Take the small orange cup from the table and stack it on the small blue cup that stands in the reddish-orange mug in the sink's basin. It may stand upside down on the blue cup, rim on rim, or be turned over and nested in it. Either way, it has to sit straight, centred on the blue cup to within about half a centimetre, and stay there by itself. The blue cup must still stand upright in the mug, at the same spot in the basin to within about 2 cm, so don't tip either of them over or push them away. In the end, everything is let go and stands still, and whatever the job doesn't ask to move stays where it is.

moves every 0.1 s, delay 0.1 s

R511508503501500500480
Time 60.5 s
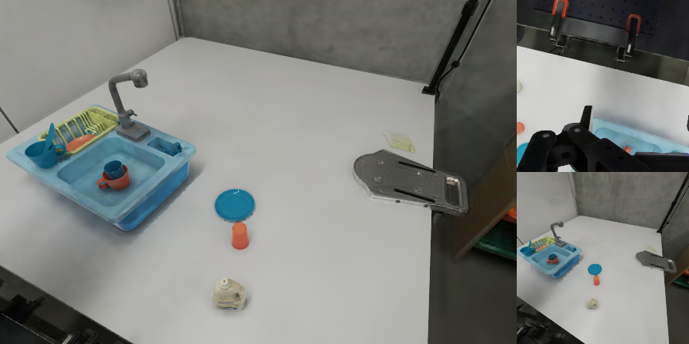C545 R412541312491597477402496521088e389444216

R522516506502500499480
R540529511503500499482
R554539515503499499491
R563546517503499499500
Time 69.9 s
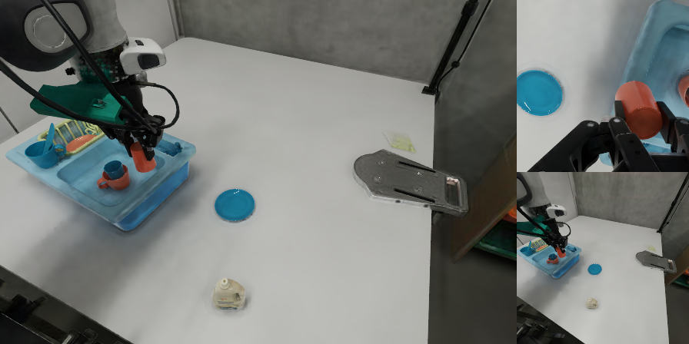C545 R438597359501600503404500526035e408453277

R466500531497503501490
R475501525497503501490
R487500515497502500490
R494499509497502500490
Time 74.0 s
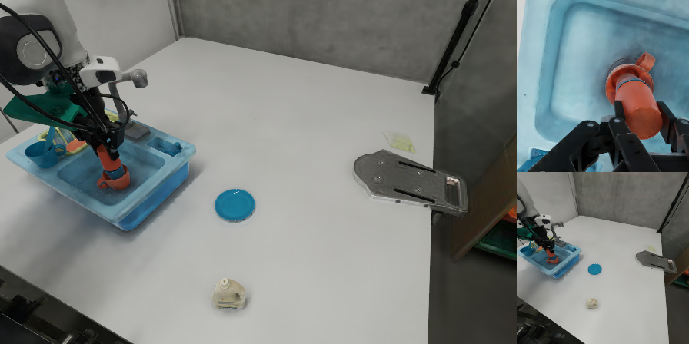C545 R415611371500600500404500529035e402462291

hold
R501499498
hold
hold
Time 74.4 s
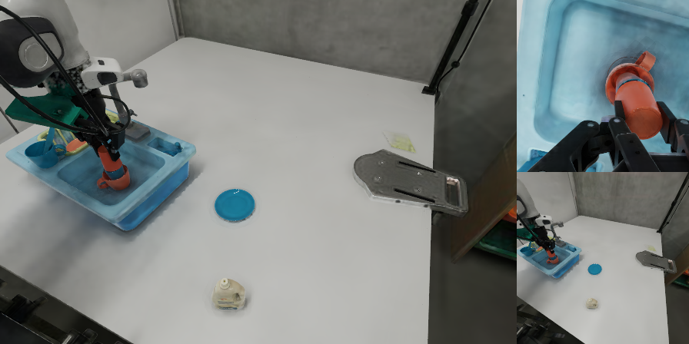C545 R416612371500600500405500530035e402463292

R499499499
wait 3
R500499498
R500499498500500499533
R500499499500500499533
R500498499500500499533
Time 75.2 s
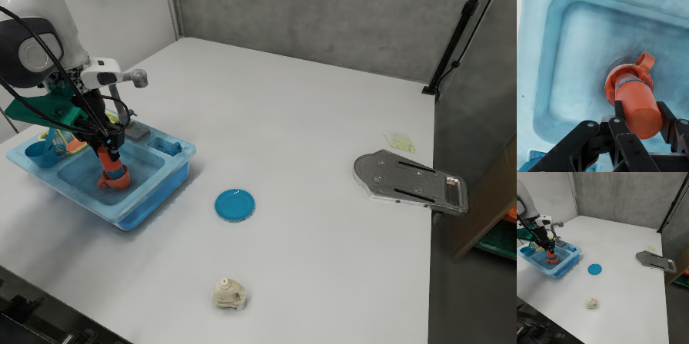C545 R416612371500600500405499530042e402463292

R500498499500500499525
R500498499500500499517
R500498499500500499508
R500498499
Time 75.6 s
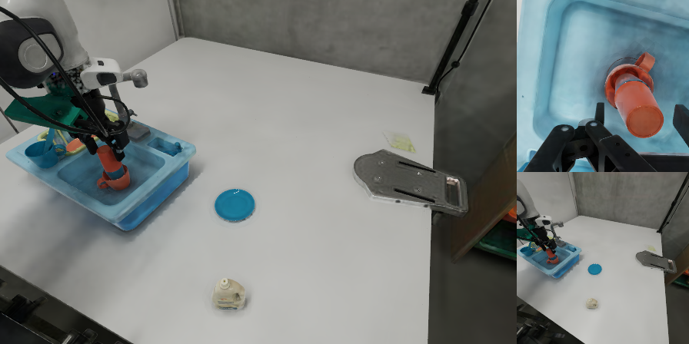C545 R415612371500600500404499530067e402462291

R501498499
R502499499
R502499500
hold
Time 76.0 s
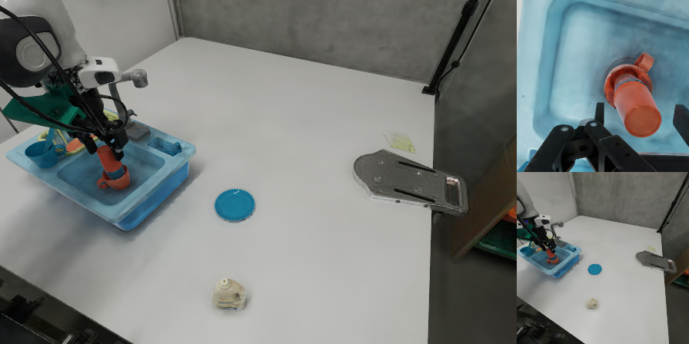C545 R415611370500600501404500530067e402462291

hold
hold
R500486500499500500521
R500471500499500500521
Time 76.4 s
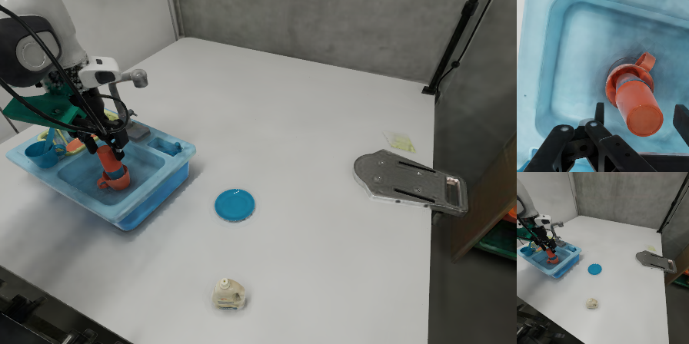C545 R416611371501600501405500530069e402461290

R500459499499500501518
R499453497499500501510
R499451495
R498453493
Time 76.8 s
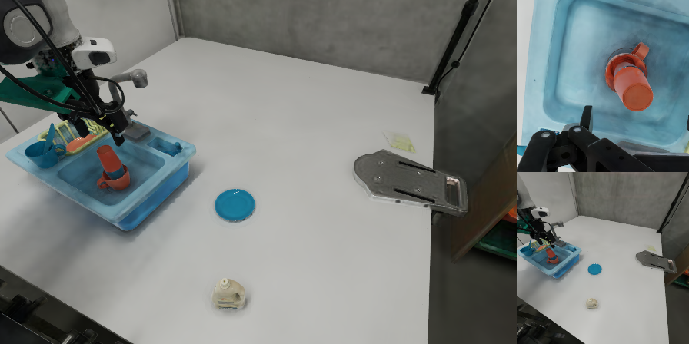C545 R416600372501600502405500530088e401457285

R498468492
R498482493
R498494493
R499501494497500500500
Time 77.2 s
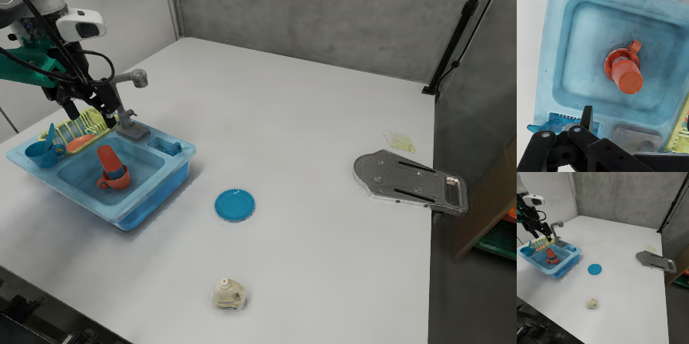C545 R416591372500600503405500530088e401453279

R499502495497500500500
R499501497
hold
hold
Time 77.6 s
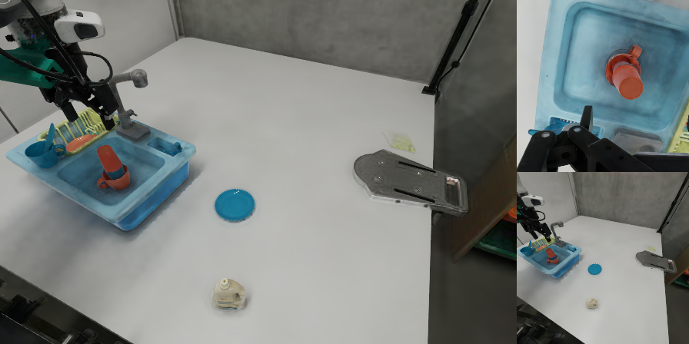C545 R416592370501600501405500530088e401453279

R501499502
R501499503
R501499503
R501500503
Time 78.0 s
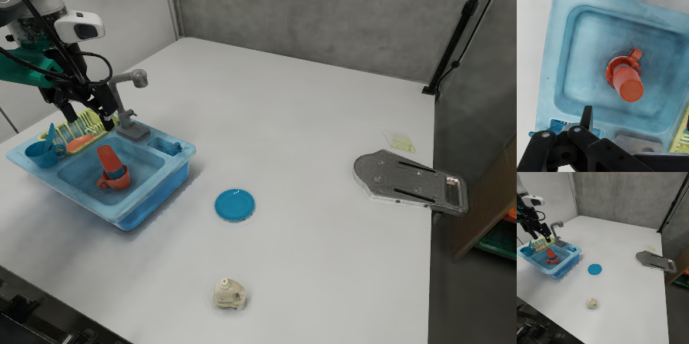C545 R416591370500600500405500530088e401453279

R500500502
hold
hold
hold
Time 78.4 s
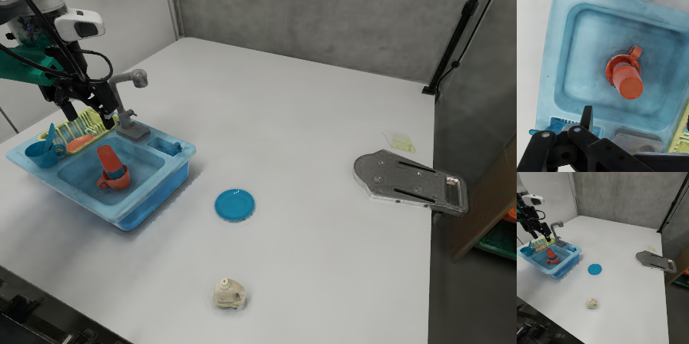C545 R416591370500600500405500530088e401453279

hold
hold
hold
hold
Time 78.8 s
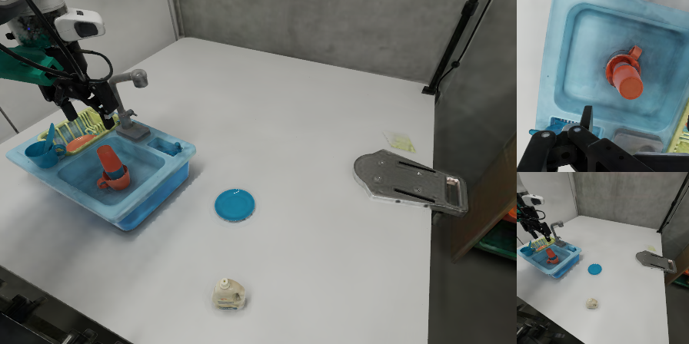C545 R416591370500600500405500530088e401453279

hold
hold
hold
hold
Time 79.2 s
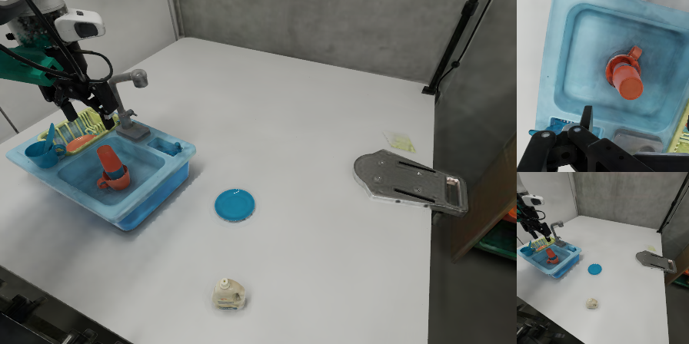C545 R416591370500600500405500530088e401453279

hold
hold
hold
hold
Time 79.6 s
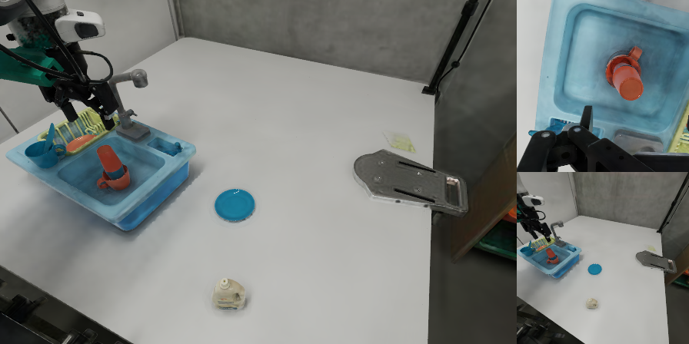C545 R416591370500600500405500530088e401453279

done
